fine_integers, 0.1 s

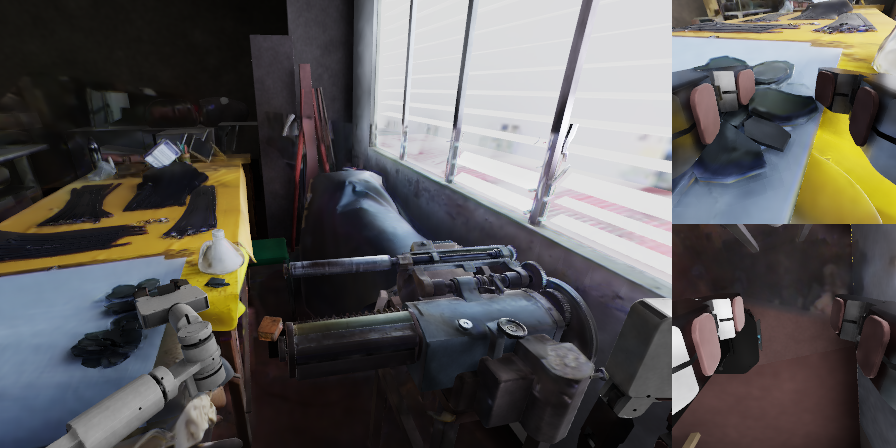R 363 -446 77, 0 0 -100, -5 -100 0, 101. L 908 565 25, 75 62 -26, 62 -78 -9, 66. Base. Head 0 23. Camera 49 0 599, 92 0 -38, 0 -100 -1
36280,-44598,7723,-31394,758,-9,10100,90827,56543,2494,-20817,-6403,-15477,6596,0,0,0,3,3943

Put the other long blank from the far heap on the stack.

36270,-44590,7720,-31397,740,4,10100,90793,56454,3264,-20845,-6376,-15451,6552,0,0,5,0,3949
